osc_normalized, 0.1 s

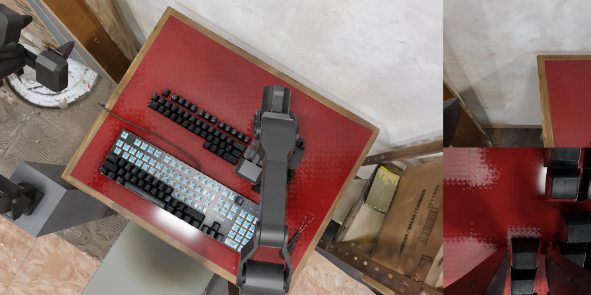R 419 -117 17, -1 0 -100, -100 -4 1, 23. L 352 320 290, 78 3 -63, 2 -100 -2, 86. Camera 292 -84 890, 8 6 -99, 53 -85 0

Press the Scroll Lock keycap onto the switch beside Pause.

[0.000, 0.000, 0.000, 0.000, 0.000, 0.000, 0.49, 0.000, 0.000, 0.000, 0.000, 0.000, 0.000, -1.00]
